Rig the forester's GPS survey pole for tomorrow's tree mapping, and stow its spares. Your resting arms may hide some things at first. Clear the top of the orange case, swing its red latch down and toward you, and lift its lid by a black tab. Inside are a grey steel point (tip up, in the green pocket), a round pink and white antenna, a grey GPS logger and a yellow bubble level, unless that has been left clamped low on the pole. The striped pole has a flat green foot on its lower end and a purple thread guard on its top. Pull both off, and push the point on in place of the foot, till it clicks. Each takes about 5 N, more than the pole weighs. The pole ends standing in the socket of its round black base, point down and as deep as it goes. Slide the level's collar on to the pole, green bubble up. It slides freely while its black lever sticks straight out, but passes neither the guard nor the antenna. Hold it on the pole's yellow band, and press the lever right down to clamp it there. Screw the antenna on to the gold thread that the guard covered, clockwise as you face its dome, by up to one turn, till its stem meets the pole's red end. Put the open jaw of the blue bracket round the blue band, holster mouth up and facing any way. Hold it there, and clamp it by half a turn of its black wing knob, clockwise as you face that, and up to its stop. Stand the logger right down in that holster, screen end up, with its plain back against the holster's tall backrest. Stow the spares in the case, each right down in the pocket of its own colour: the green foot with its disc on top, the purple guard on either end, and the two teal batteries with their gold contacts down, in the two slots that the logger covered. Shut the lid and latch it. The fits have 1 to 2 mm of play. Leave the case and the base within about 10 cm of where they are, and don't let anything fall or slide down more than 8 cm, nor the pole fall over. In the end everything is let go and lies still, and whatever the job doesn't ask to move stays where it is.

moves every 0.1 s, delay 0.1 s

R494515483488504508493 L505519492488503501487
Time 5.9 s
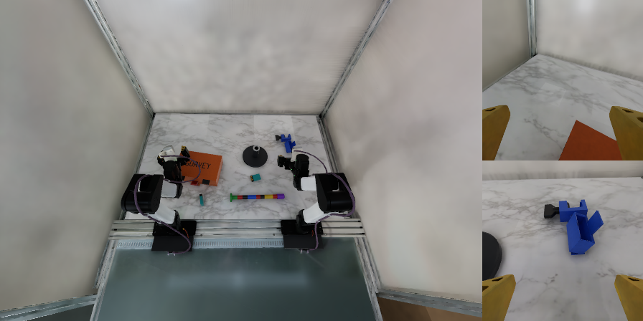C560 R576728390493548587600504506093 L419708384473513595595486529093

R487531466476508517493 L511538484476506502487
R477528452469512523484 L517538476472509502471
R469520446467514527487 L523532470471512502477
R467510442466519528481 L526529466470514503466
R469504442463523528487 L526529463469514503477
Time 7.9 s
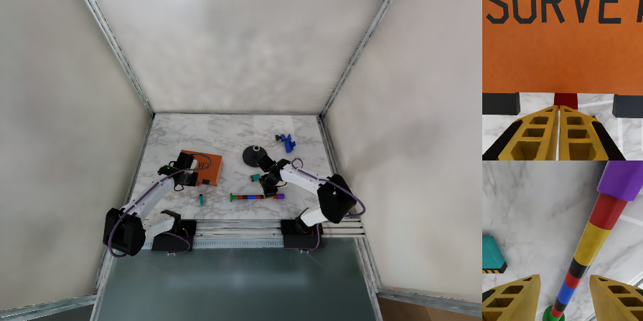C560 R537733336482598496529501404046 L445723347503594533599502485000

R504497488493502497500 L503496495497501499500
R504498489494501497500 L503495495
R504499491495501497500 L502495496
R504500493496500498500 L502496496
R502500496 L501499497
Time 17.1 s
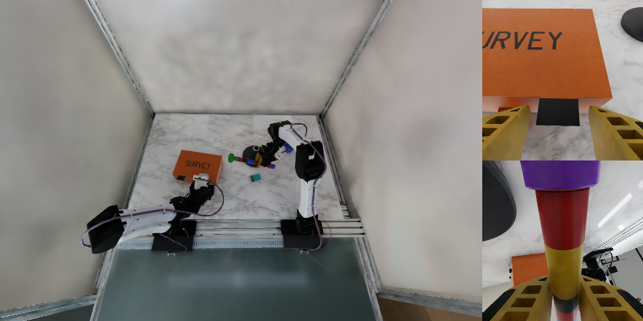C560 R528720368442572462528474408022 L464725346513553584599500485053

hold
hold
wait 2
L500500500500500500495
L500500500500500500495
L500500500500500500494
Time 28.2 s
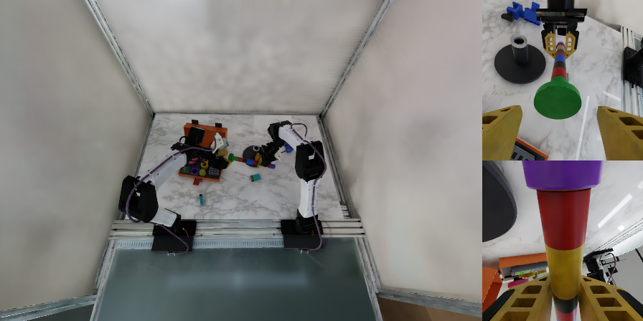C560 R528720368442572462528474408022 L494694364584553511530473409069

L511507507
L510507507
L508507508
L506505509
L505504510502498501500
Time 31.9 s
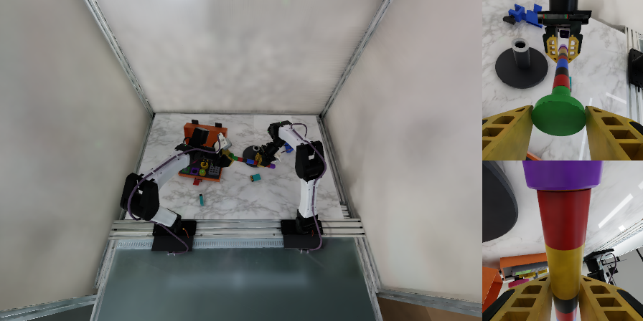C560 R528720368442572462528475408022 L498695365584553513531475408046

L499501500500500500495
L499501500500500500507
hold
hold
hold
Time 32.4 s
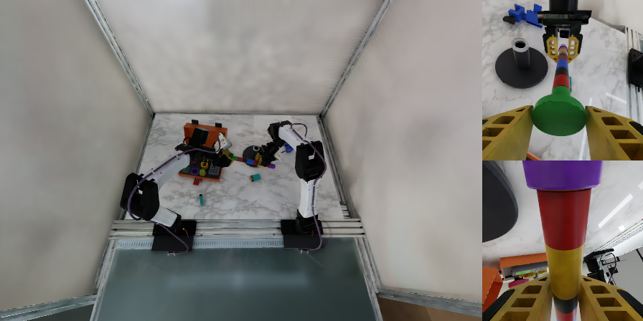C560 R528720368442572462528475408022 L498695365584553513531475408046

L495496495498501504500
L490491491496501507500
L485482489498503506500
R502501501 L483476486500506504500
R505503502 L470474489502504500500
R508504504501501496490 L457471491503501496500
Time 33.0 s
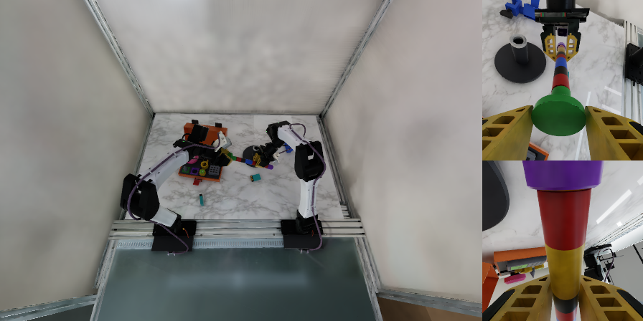C560 R525718366439568460530474408022 L495692364581558510530474408046

R512507506502501495490 L454474493502498494500
R518510508504500493490 L455476495503496495500
R525514510506499490490 L464479496504495497500
R516509507505499494490 L482483494505499498500
R500503499502497499490 L500489489503504497500
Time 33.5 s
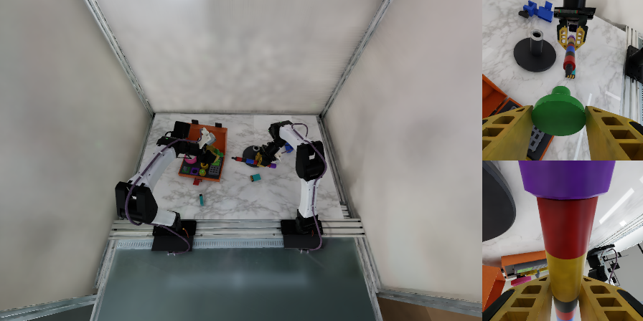C560 R529720368441571463526473407022 L480688365582556515535473410046

R491499497501497502490 L503490489502504497500
R491497498501498503490 L503489491503504497500
R493497499 L503490491503503497500
R495497501 L503490493503503497500
R497497502 L502492494502502498500
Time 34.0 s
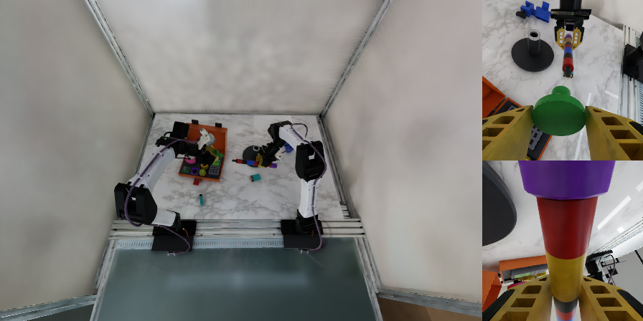C560 R529721368443573462528474408022 L480686364582555514533474409046

R497497502 L502497496
R497497502
R497498501
R498498501
R499499501
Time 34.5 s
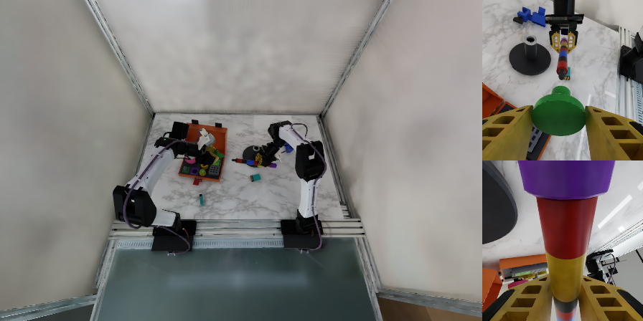C560 R529720368442572462528474408022 L481685362583553514531475408046

R499499500
hold
hold
hold
L483516498494491508490
L466530495489483515490
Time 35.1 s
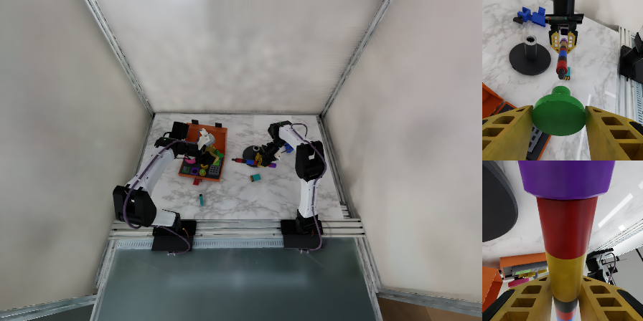C560 R528720368441572462528475408022 L481685362583554514531475408046

L443545488483472523490
L426554485479463528490
L416557483476458531490
L413557481474455532490
L411556481473454532490
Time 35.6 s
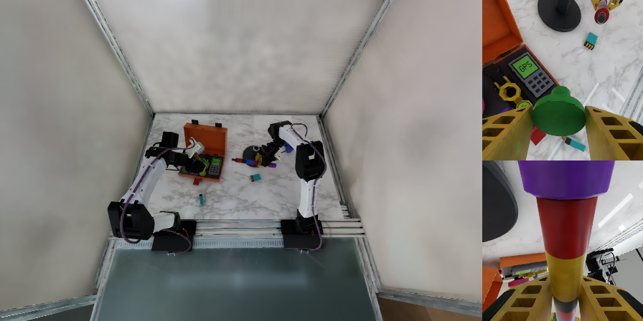C560 R528720368441572462528475408022 L461698357561575526565471430045

L410556479472453533490
L413554478472454532490
L416552476473456531490
L428550479474462527490
L439548481476467523490
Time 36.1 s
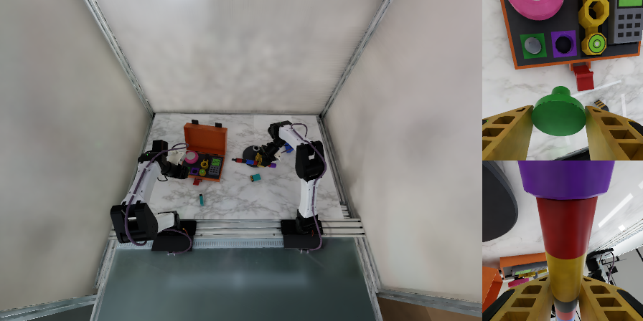C560 R528720368441572462528475408022 L435714351523595523596483476045

L457543486481476517490
L468539491486482514490
L477534494492489510490
L482531496495492509490
L484525496496494507490
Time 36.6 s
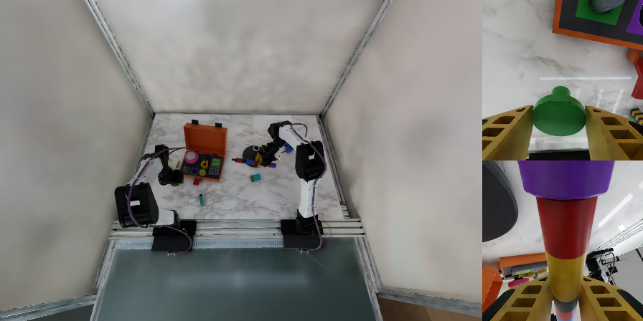C560 R528720368441572462528475408022 L424729346505600503600495503045

L486522496496495507490
L486516497497496506490
L486512497497496506490
L487509497497496506490
L487509497497496506490
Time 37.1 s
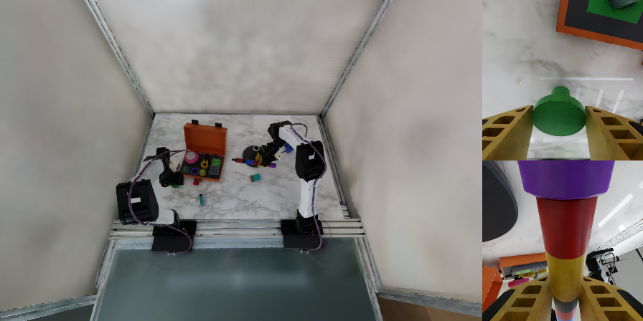C560 R528720368441572462528475408022 L423734346504600502600496505045

L487509496497496506490
L487509496497496506490
L489507496497497505490
L492504497498498504490
L496501499
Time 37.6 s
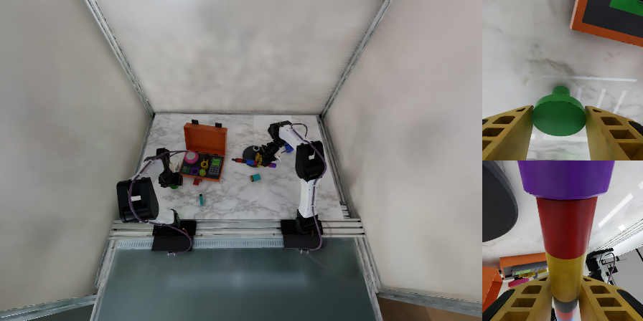C560 R528720368441572462528475408022 L420736345501600500600500508045

L498501499
hold
hold
hold
hold
L501500500500500499521
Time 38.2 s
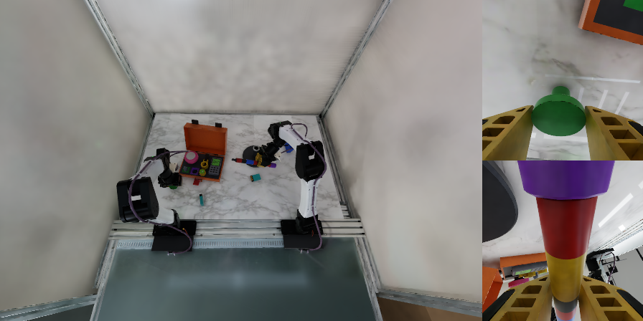C560 R528720368441572462528475408022 L419736345498600499600502508045

L501500500500500499521
L501500500500500499515
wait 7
L501487496498500500500
L501475493497500500500
L503465502500502501495
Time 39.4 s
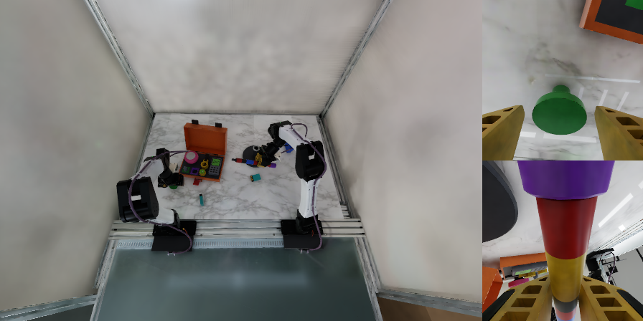C560 R528720368441572462528475408022 L419736344499600498600502509065

L505458513504504502495
L515465529504509502480
L525475540502514501483
L531487547499515500487
L531496548496514499495
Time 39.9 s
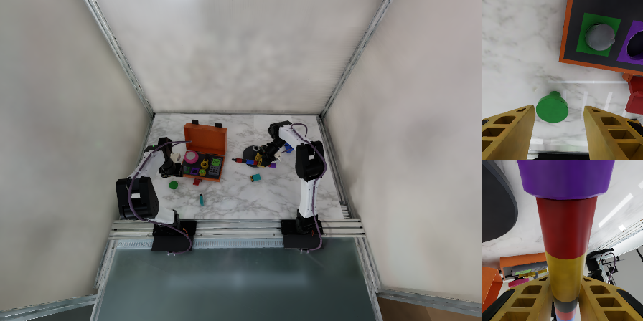C560 R528720368441572462528475408022 L424725356498600504600502499043

L523499536496510499500
L516498526497507498500
L509497510497504498500
L507495502497504499500
L506495498498504499500
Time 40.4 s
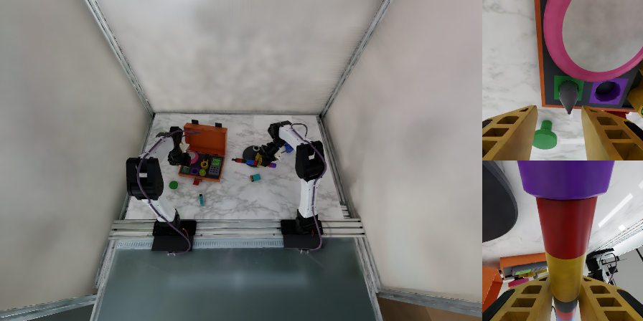C560 R528720368441572462528475408022 L430727370499600502599502490040

L506495497498504499500
L506494498498503499500
L506495498498503499500
L506496498498503499500
L504498498
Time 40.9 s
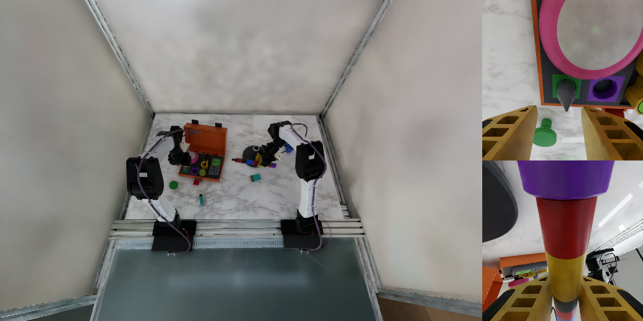C560 R528720368441572462528475408021 L430726370499600501599501488040

L502499498
hold
hold
hold
hold
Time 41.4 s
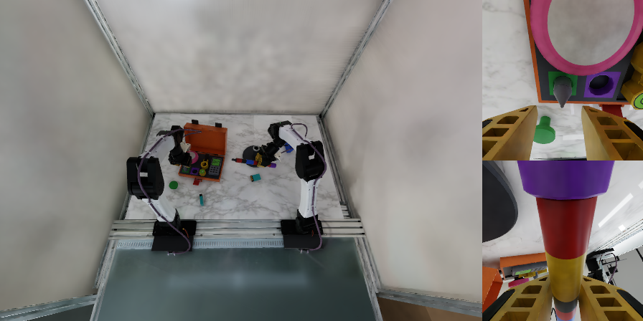C560 R528720368441572462528475408021 L431725369500600499599500487040

L500508504502500500500
L501514507504500500500
L501514507504500500500
L501518506503500500500
L500519505
L500520504
L500517503
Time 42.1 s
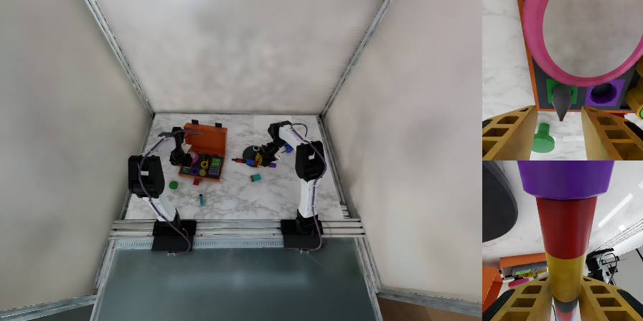C560 R528720368441572462528475408021 L431729369500600499599500486040

L500514503
L500513502502500500500
L501514500
L501515500501500500500
L500514499
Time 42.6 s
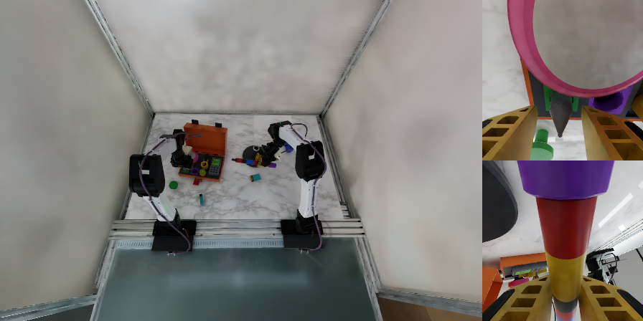C560 R528720368441572462528475408021 L431733369500600499599500486040

L500511501
L500508502
L500507503
L500507502
L500507502
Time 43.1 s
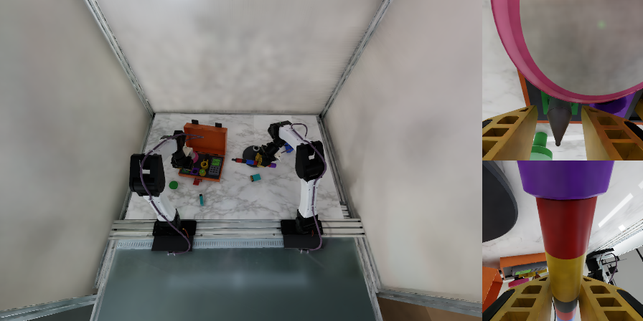C560 R528720368441572462528475408021 L432734369500600498599500486040

L500505501
L500503502
hold
hold
L500501500500500500460
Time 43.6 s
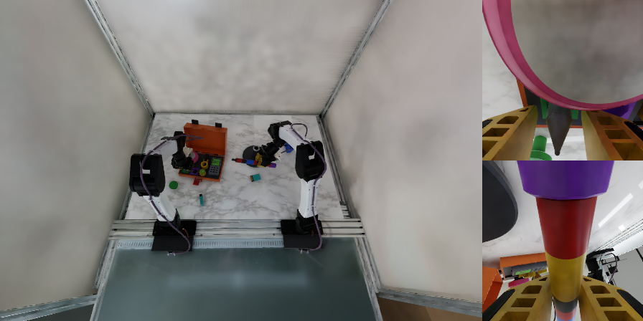C560 R528720368441572462528475408021 L432735369500600499599500486040

L500501500500500500460
L499501499499500500479
L499501499499500500479
L499501499499500500479
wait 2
L500491494497500500490
L500480490495500499490
L507469494498503495490
L514458497500506491490
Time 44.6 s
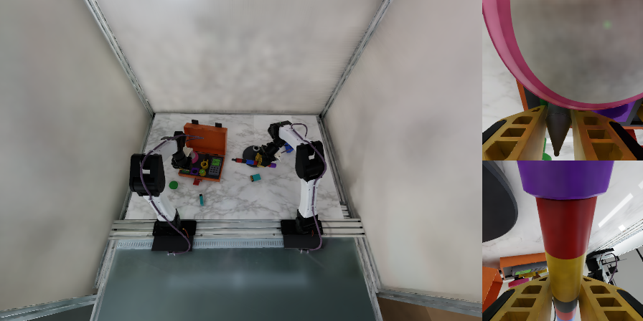C560 R528720368441572462528475408021 L432735369500600499599500486021

L529445498506512481490
L544433500513517471490
L561419500523523463490
L568414499529526461490
L576417495533531460490
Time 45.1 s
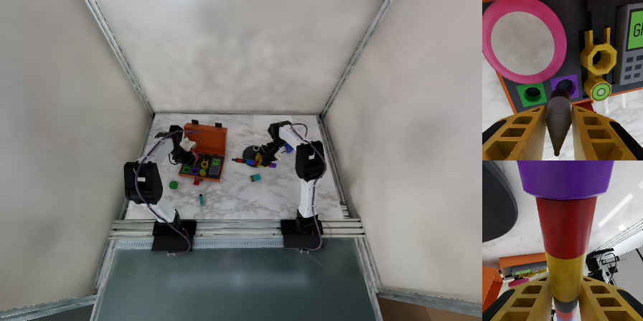C560 R528720368441572462528475408021 L443718370525596510593479469021

L582423492536534460490
L583436488536537463490
L582441488538538465490
L572451492534534470490
L561458495530529474490
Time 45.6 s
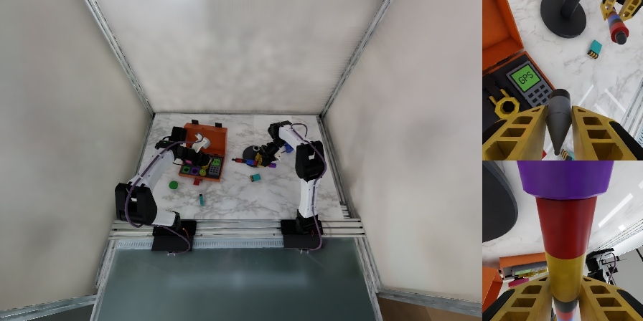C560 R528720368441572462528475408021 L472700365569570520558465426021

L545466501524520480490
L535474503519513485490
L527483503513509490490
L523490502508506493490
L515490503505504495490
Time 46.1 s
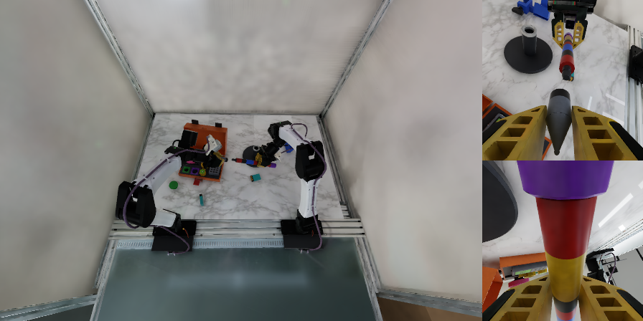C560 R528720368441572462528475408021 L488696363583553516534474410021

L509490503503502495490
L504487503503500496490
L504487503503500496490
L503487502502501496490
L503487502502501496490
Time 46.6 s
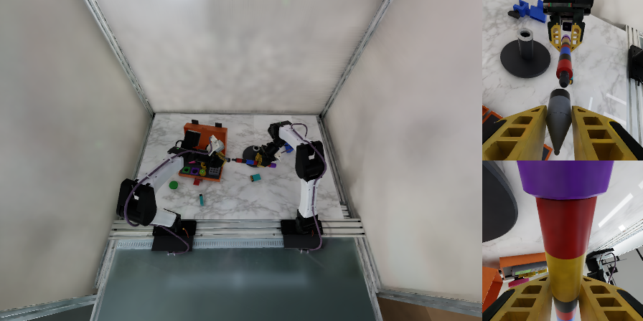C560 R528720368441572462528475408021 L490697363584552515532474409021

L503488501502501496490
L502489502502500497490
L501490502502500498490
L501492502
L500493501
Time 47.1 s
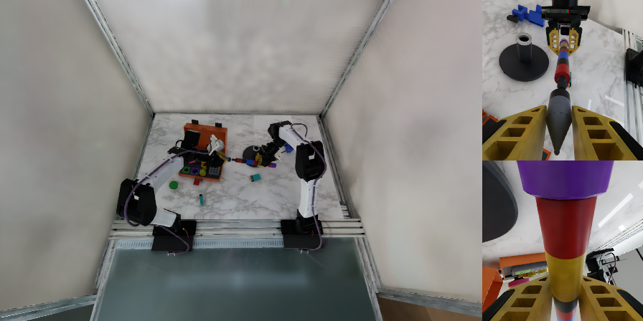C560 R528720368441572462528475408021 L491695363585550514531473409021

L500493502
L500494502
L500495501
L500497500
L499498500
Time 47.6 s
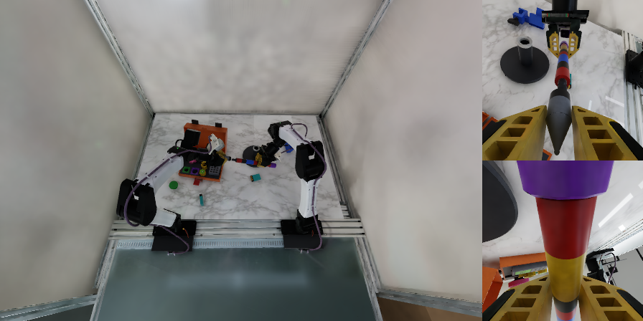C560 R528720368441572462528475408021 L491694364586549515531474408021

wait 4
L501501500
L502502500500500500490
L502502500
L502502500
L502502500
L502502499
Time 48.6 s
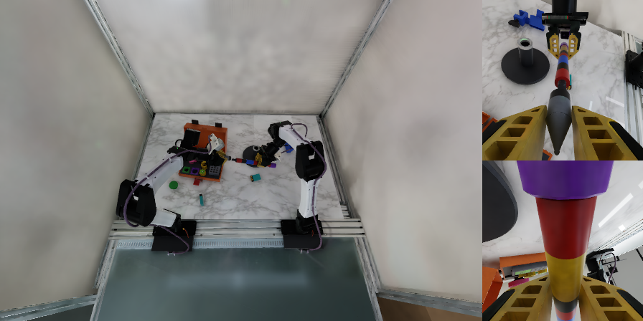C560 R528720368441572462528475408021 L491694364586549515531475408021

L502503499
L501503499
L500503500
L499504500
L499504499
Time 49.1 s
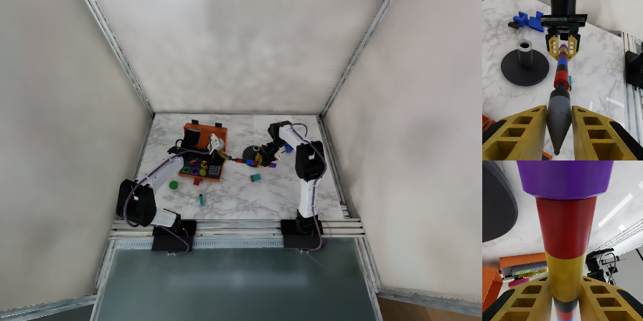C560 R528720368441572462528475408021 L491693364586549515530475408021

L499504499
L499504499
L499504499
L499504499
L499503499
L499502500
L500503500
L500505499
L500505500
L500502500
